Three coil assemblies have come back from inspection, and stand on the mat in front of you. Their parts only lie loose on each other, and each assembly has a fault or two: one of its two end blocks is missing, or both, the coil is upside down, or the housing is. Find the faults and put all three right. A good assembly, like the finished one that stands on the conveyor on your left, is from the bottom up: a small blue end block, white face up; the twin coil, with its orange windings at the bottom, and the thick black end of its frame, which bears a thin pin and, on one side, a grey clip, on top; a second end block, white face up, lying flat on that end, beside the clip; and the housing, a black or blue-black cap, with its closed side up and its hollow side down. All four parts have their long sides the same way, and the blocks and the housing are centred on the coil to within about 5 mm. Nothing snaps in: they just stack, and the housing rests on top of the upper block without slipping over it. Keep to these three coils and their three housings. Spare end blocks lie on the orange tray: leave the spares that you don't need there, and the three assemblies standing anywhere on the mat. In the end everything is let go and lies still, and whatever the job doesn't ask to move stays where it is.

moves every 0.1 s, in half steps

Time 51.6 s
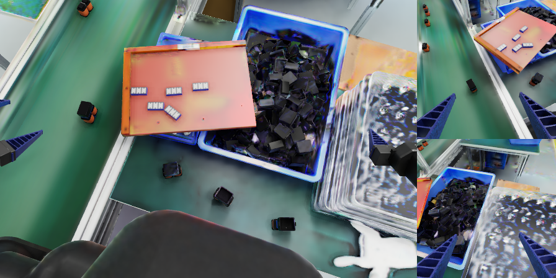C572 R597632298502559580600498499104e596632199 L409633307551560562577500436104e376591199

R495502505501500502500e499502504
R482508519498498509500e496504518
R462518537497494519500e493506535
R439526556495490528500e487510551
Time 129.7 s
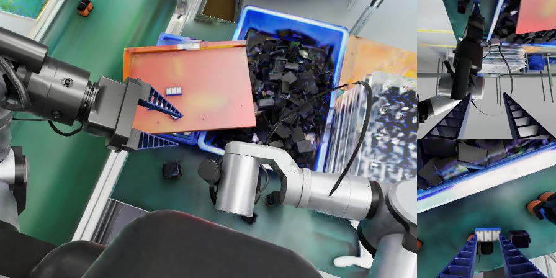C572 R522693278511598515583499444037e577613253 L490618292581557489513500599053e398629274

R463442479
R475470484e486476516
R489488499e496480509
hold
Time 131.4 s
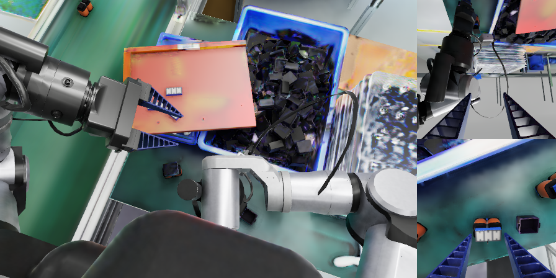C572 R514695273511598515583500444055e571612257 L490618292581557489513500599053e398629274

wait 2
R502486499
R505472496
R514464492502500499505
R521464486502500501505
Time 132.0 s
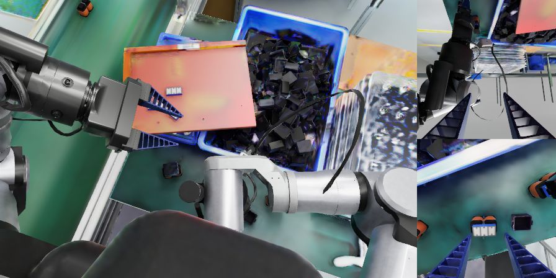C572 R516690271511598516583500444058e573609257 L490618292581557489513500599053e398629274

R514478490e518474499
R503492497e505482503
hold
hold
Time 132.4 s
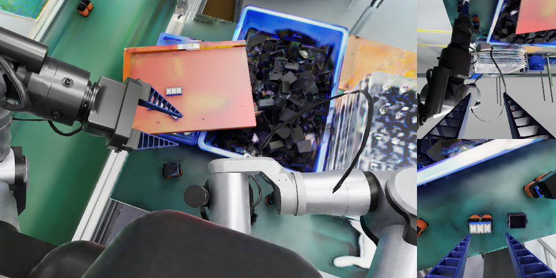C572 R517688270510598516583500444059e576607256 L490618292581557489513500599053e398629274

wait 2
R522502484
R544504470
R555512458
R554516456
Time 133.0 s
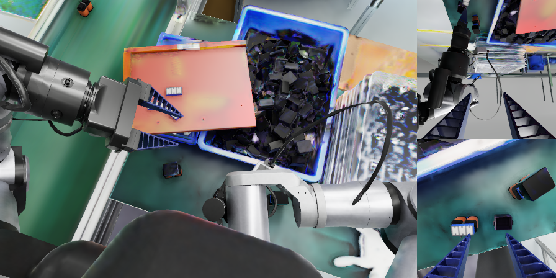C572 R524689266511598517583501444059e582606252 L490618292581557489513500599053e398629274

R544516463
R527536476
R515560488
R513556488
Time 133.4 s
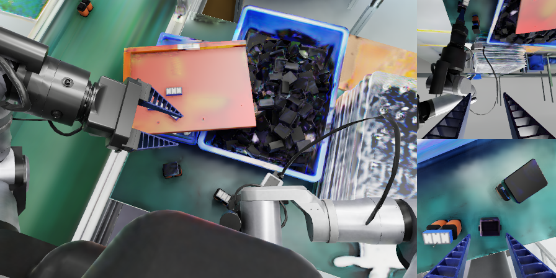C572 R531698261510598517583501444059e587610246 L490618292581557489513500599053e398629274

R509548494
R499550498
R499540498
R501526498
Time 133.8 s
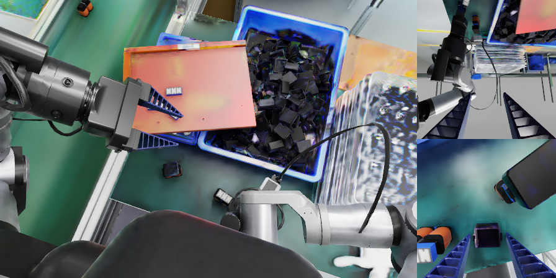C572 R531706260510598516583501444059e587614245 L490618292581557489513500599053e398629274

R501512502499500498469
R500504500498500499469
R500500500498500501481
R501500502500500500488
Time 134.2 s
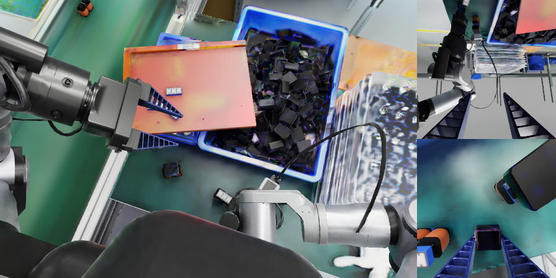C572 R531707260511598515583500444041e586614245 L490618292581557489513500599053e398629274

R501500502502500499488
R501500502502500499488
R498474499
R498448499
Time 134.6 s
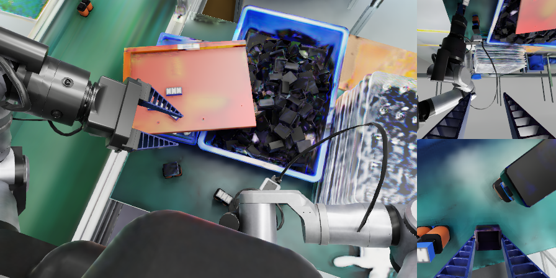C572 R531704259511598515583499444041e587612245 L490618292581557489513500599053e398629274

R498412507
R500392506
R488386524507492511490
R478392539509486518490
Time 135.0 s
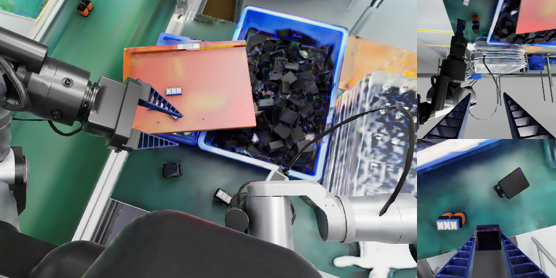C572 R531686260508598515584501445041e590602247 L490618292581557489513500599053e398629274

R470414552513482524490
R467434561514478529490
R468446556512478530490
R471450560512482530490
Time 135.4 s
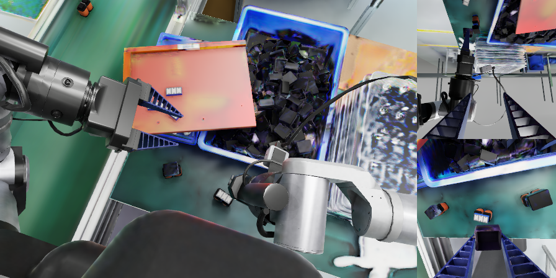C572 R523670272483596523589525463041e597593240 L490618292581557489513500599053e398629274

R468452558512480530490
R471452562512482528490
R471452560512482528490
R471452560512482530490
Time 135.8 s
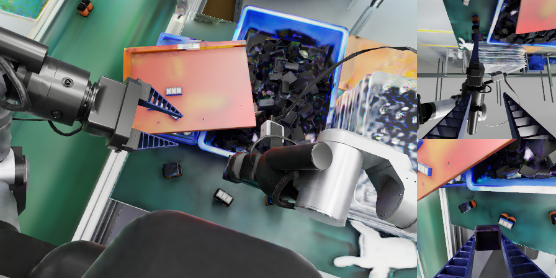C572 R515660283459588526586546480041e601592235 L490618292581557489513500599053e398629274

R477458552511484526490
R482464546510488520490
R491480527505494511490
R499494511
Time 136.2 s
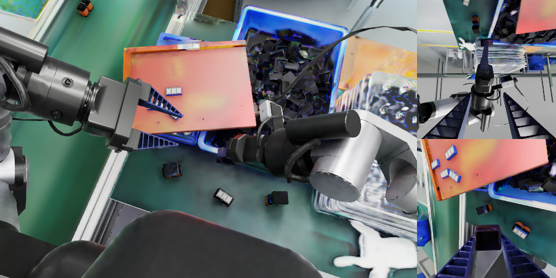C572 R512654290447581526581557489041e601593234 L490618292581557489513500599053e398629274

hold
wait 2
Le499500498
L500502500504504499500e499502498
L502504499510508499500e502502499
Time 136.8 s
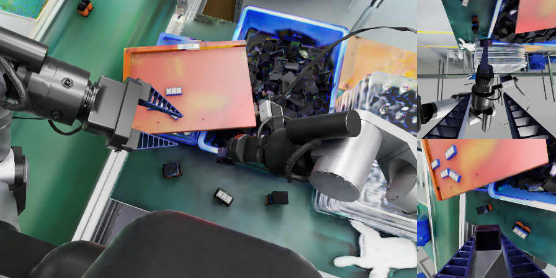C572 R512654290447580526581557489041e601593234 L490619292581557489515498599053e398629274

L502506499516510498500e502502499
L504506501522514498500e502504499
L506508500526516497500e504504499
L506508500528520497500e504504501
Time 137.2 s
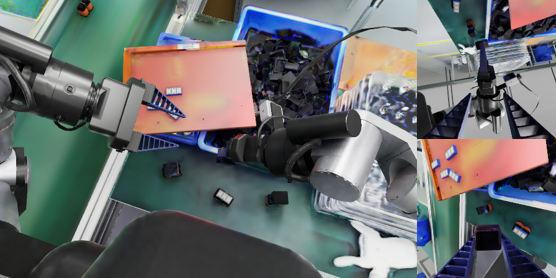C572 R512654290447580526581557489041e601593234 L491620292581558490525481595053e399630274

L506510498532522495500e504504499
L506512500534524497500e504504499
L508514500536526496500e506504500
L508512500540528495500e506506500
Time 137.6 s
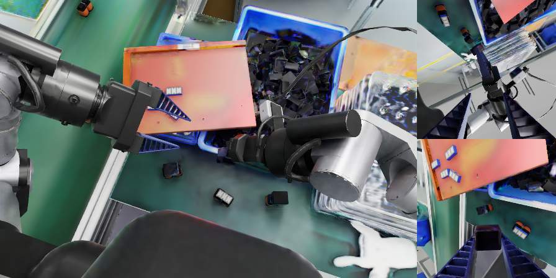C572 R512654290447580526581557489041e601593234 L492622292581558490541457581053e400631274

L508514500540528495500e506506498
L508514500540528495500e506506498
L510514499542530495500e506506498
L508514500542530495500e506506498
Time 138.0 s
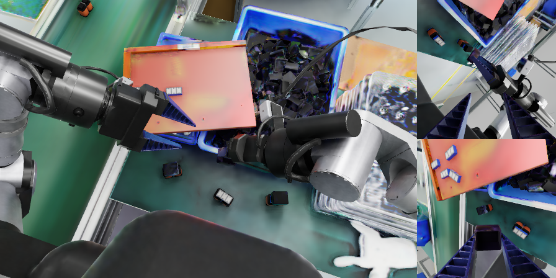C572 R512654290447580526581557489041e601593234 L494625292581558491553434553053e401632274

L508514498540530495500e506506498
L508514498540528495500e504506499
L508514500540528493500e504506499
L508514498536528494500e504506499
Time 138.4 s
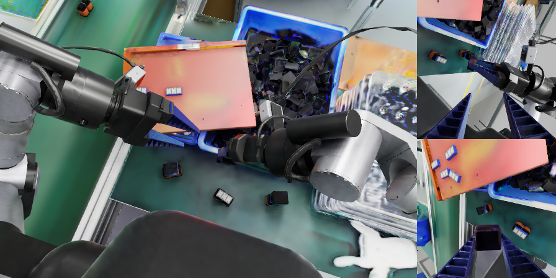C572 R512654290447580526581557489041e601593234 L495628292581557491558421520053e401633273

L508514498534526497500e506504500
L506512498532524495500e504504501
L506510498530522496500e504504499
L506510498526520497500e504504499
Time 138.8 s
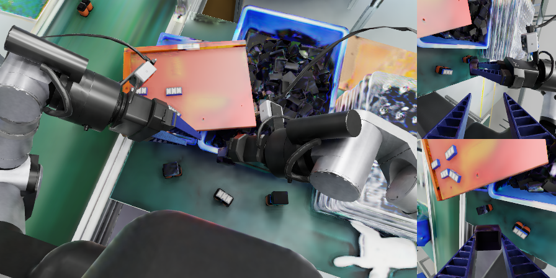C572 R512654290447580526581557489041e601593234 L496630292581557490557418492053e402634273

L506508498522518498500e504502501
L504506499518514497500e502502499
L502506501514510498500e501504498
L502504501508506498500e501504498
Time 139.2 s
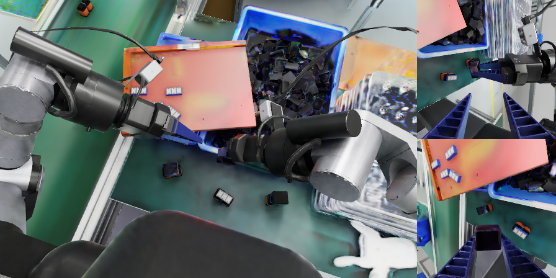C572 R512654290447580526581557489041e601593234 L497631292581557489554419478053e403634273

Le501502498
hold
hold
hold
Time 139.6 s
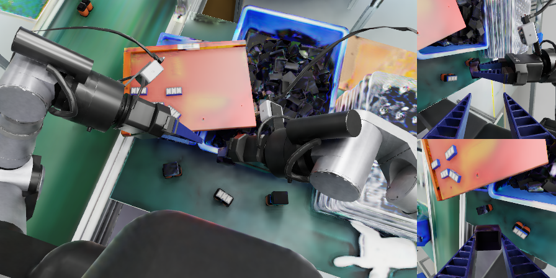C572 R512654290447580526581557489041e601593234 L497632292581557489554419477053e403634273

hold
Le499500498
L500502500506504500500e499500498
L502506499512508499500e499502498
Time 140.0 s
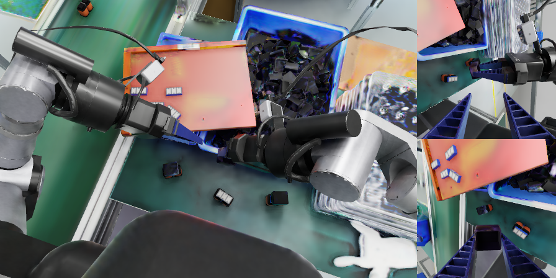C572 R512654290447580526581557489041e601593234 L497632292581557489553420473053e403634273

L502510499520512497500e499504496
L504512499524516496500e500504494
L506512498528520497500e501504496
L506514500532522495500e501504498
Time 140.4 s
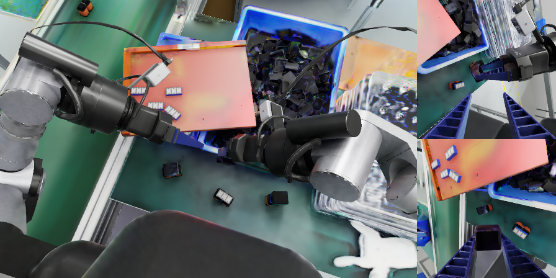C572 R512654290447580526581557489041e601593234 L498634292582557489546425452053e403635272

L508516500536524494500e500506494
L508518498538526496500e500506494
L508518498540528495500e502506493
L508518498542528495500e502508493
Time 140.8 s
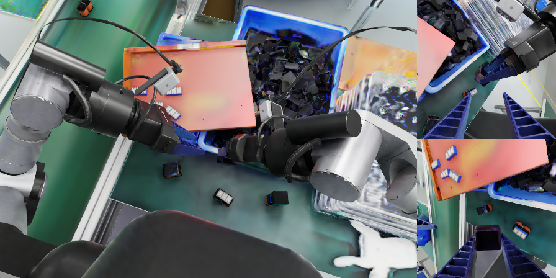C572 R512654290447580526581557489041e601593234 L499638292582557490531442425053e403636271

L508518498542528495500e500508492
L508518498540530495500e500506494
L508518498540528495500e500506494
L506518498538526496500e500506492
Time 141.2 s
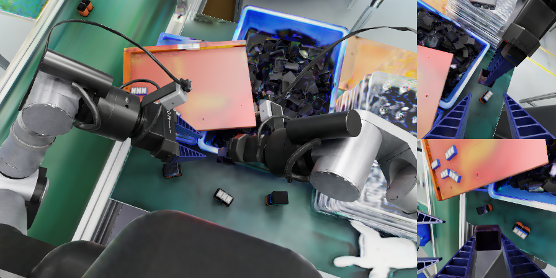C572 R512654290447580526581557489041e601593234 L501642292582557490511467406053e403638270

L505516496536526496500e500506494
L506514498534524497500e503506495
L506512498530522496500e501506496
L505510496526518497500e501504496
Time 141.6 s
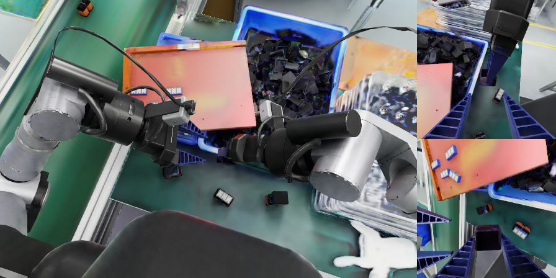C572 R512654290447580526581557489041e601593234 L502645292581557489494491401053e403639268

L504508499520514499500e501502496
L503506497514512498500e501502498
L502502499510506497500e499502498
Le499500498
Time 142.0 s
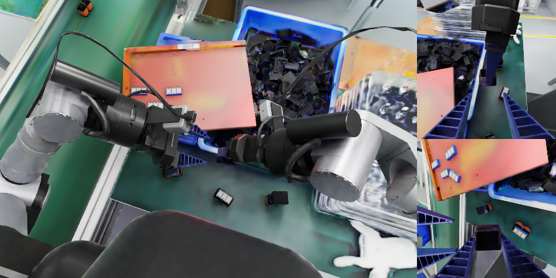C572 R512654290447580526581557489041e601593234 L502646291581557489487500401053e403639268

hold
hold
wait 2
L510506499
L518514499
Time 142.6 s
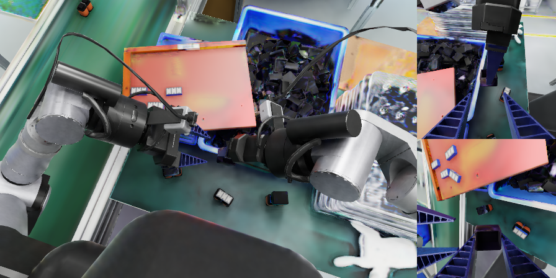C572 R512654290447580526581557489041e601593234 L504646291582557490487501401053e404640267

L523516494
L521514494
L514508496
L512508497
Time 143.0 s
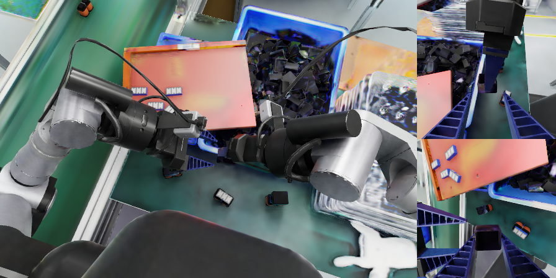C572 R512654290447580526581557489041e601593234 L507649290582557490487501401053e406641267

L514510498
L515510496
L514510496
L512508497
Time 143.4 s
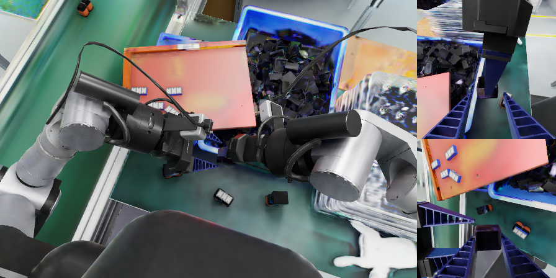C572 R512654290447580526581557489041e601593234 L510651290582557490487501401053e408642267

L512508497
L510508499
L510508499
L508506500
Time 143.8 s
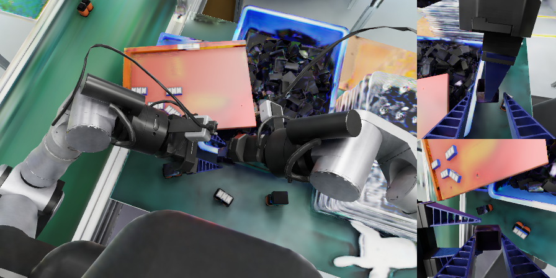C572 R512654290447580526581557489041e601593234 L511652290582557490487501401053e409643267

L508504498
L508504498
L506504498
L504504499
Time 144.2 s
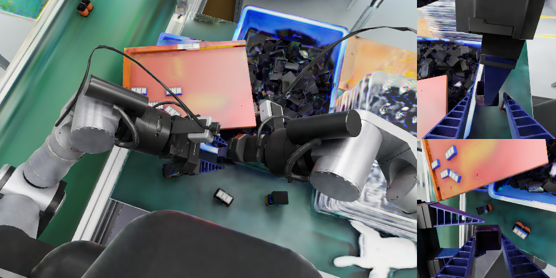C572 R512654290447580526581557489041e601593234 L513652290582557490487501401053e410643267

L506504498
L506506498
L506506498
L506506498
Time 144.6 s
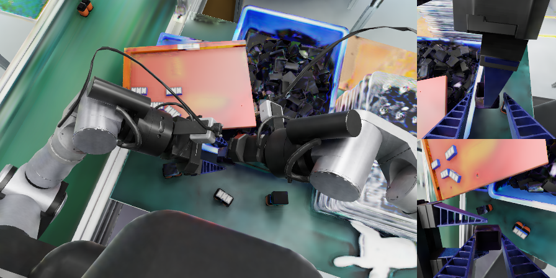C572 R512654290447580526581557489041e601593234 L514653289582557490487501401053e410644267

L508504498
L508504498
L508504498
L506506498
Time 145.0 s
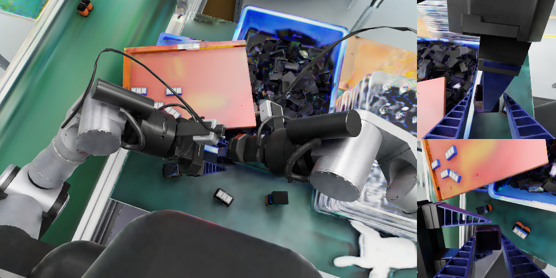C572 R512654290447580526581557489041e601593234 L515654289582557490487501401053e411644267

L504504499498500501468
L500502500498500501468
L500500500500500500481
L500500500500500500489
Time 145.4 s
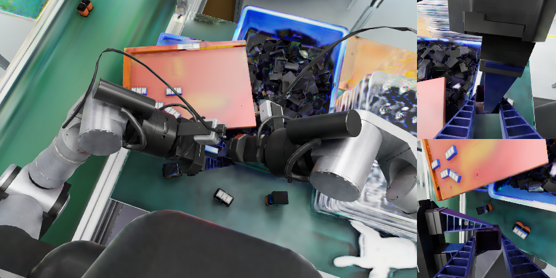C572 R512654290447580526581557489041e601593234 L515654289582557490487500401033e411644267

L500500500500502500489
L500500500500502500489
hold
hold
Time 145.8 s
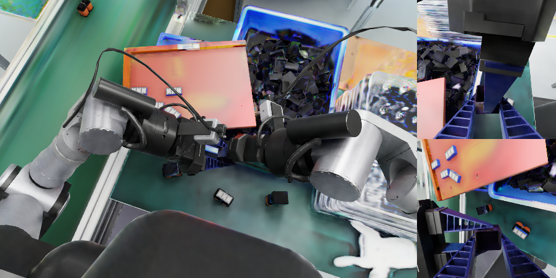C572 R512654290447580526581557489041e601593234 L515654289582557489487500401033e412644267

hold
hold
R500500500500500500521
R500500500500500500521
R500500500500500500515
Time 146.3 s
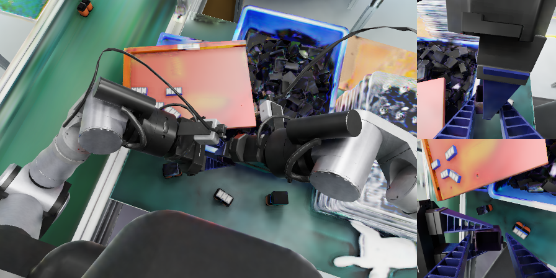C572 R512654290447580527581557489060e601593234 L515654289582557489486500401033e412644267

hold
hold
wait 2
R514478492
R529454486
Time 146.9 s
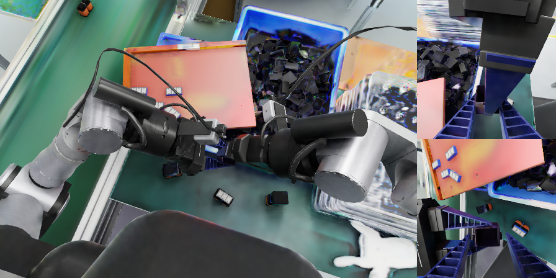C572 R515652289447581526581557489061e602592232 L515654289582557489486500401033e412644267

R537440482
R538438481
R524462489
R506486498
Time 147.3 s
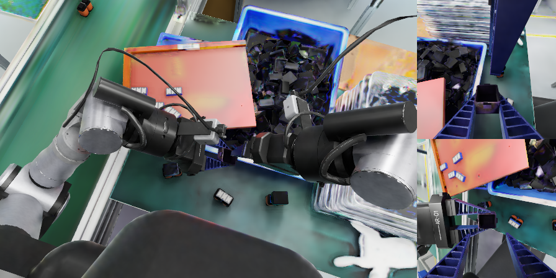C572 R521642287447580527581557489061e605586226 L515654289582557489486500401033e412644267

R497500497
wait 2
L500500500462474506490
L499500498426448512490
L502498499416440512490
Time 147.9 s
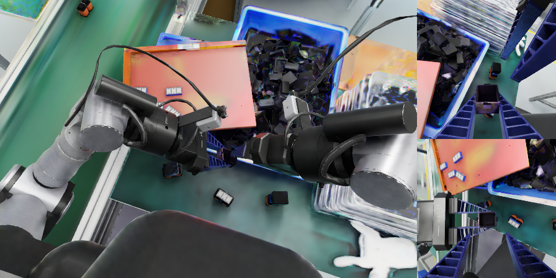C572 R520642286447580527581557489061e605586226 L515655289581558489512466407033e414645267

L501498502416440510490
L501498502416440510490
L500500500414440511490
L499500498416440510490
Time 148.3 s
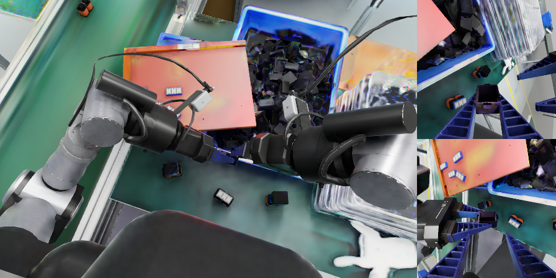C572 R520642286447580527581557489061e605586226 L515654289581558489549423458033e418648265

L500500500416440510490
L500500500416440510490
L500500500416440510490
L498500501416440510490e498506486
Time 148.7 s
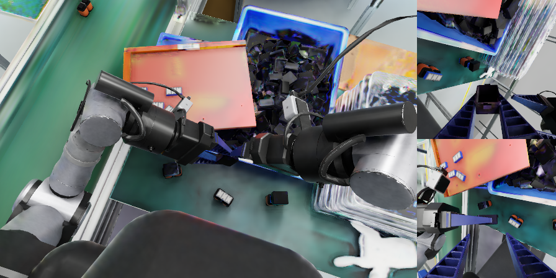C572 R520642286447580527581557489061e605586226 L515654289581558489557426534033e421651261

L498500501416440510490e494504487
L499500498416440510490
L501498498416440510490
L499498498416442510490
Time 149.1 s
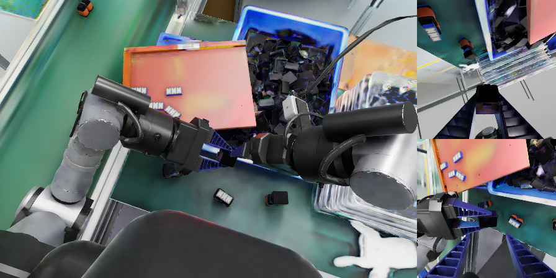C572 R520642286447580527581557489061e605586226 L515655289581558489532472590033e422653258

L500498500416442510490e491502490
L511482495454466506490e485492512
L522468488490492501490
L533452485
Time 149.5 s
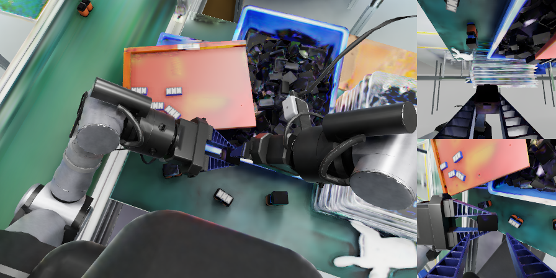C572 R520642286447580527581557489061e605586226 L518650288581557489513501599033e422652260

L537446484
L531454483e512480542
L524468487e499480535
L511486493
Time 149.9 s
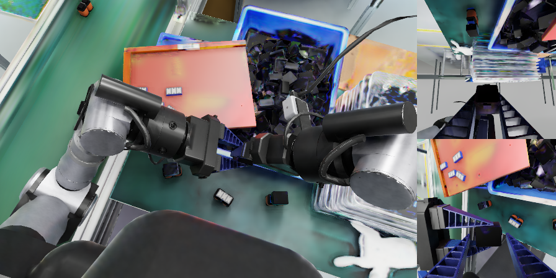C572 R520642286447580527581557489061e605586226 L523643286581557489513500599033e425649267

L505494495
hold
hold
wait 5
R500500500500500500468
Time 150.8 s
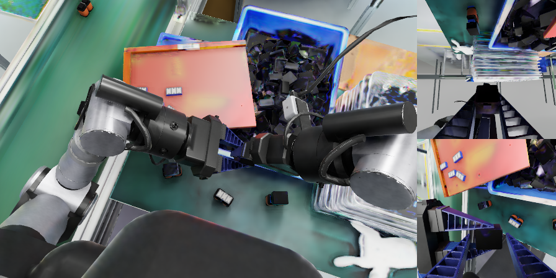C572 R520642286447580527581557489055e605586226 L524642286581557489513500599033e425649267

R500500500500500500468
R500500500500500500480
R500498500500500500488
R500498500500500500488
R500498500500500500488
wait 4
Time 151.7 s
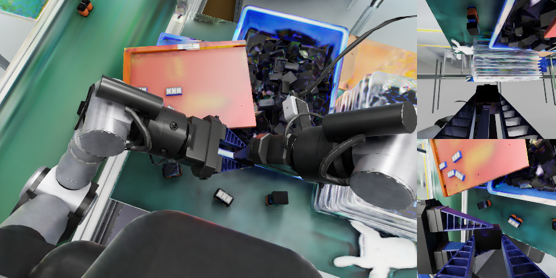C572 R521642286447581526581557489041e605586226 L524642286581557489513500599033e425649267

L500500500500500500525
L501500502500500500525
L501500502500500500518
hold
